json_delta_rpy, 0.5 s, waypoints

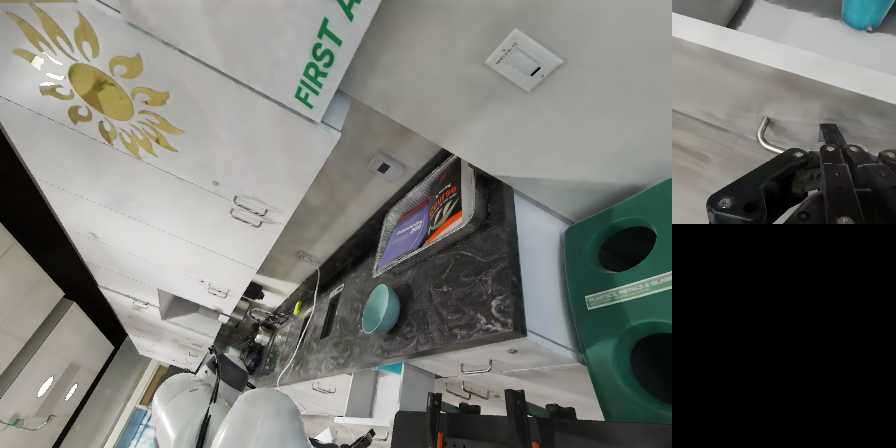R 163 608 109, 67 27 -69, 36 -93 -2, 0. Camera 67 -538 737, 57 80 -21, 24 -40 -88

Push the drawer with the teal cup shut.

{"arm": {"position": {"x": 138.4, "y": -3.7, "z": 5.4}, "rotation": {"roll": -0.8, "pitch": -1.9, "yaw": 0.8}}}
